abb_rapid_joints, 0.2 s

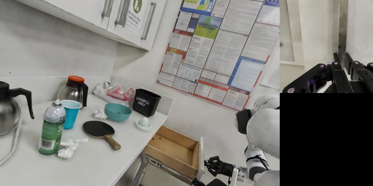R joints -61 82 -27 -76 95 76 -68, 326 -490 -119, 88 44 -21, 19 9 98, 15. Camera 42 511 407, 70 -68 -22, -62 -73 28
MoveAbsJ [-60.9,81.9,-27.3,-75.8,95.2,76.0,-68.0], vmax, fine, tool0;
g_MoveTo 14.9;

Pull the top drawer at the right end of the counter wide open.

MoveAbsJ [-62.4,82.1,-27.7,-75.7,93.9,74.9,-68.8], vmax, fine, tool0;
g_MoveTo 0.0;
